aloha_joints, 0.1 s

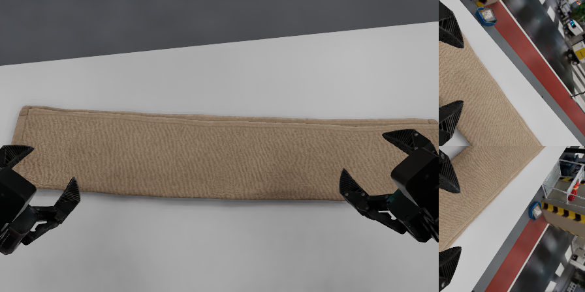R joints 19 -34 -5 -134 -3 42 18, 471 -273 157, 83 24 -50, 46 -81 37, 73. L joints 2 33 -13 -118 -4 36 -18, 530 193 116, 80 -34 -49, -55 -73 -41, 74. Camera 135 -18 841, 48 -6 -88, -12 -99 0
[0.028, 0.578, -0.234, -2.067, -0.064, 0.633, -0.323, 0.78, 0.325, -0.587, -0.079, -2.332, -0.045, 0.727, 0.323, 0.77]

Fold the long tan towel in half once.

[-0.148, 0.640, -0.372, -2.034, -0.132, 0.752, -0.440, 0.68, 0.214, -0.718, -0.013, -2.271, -0.020, 0.796, 0.410, 0.69]
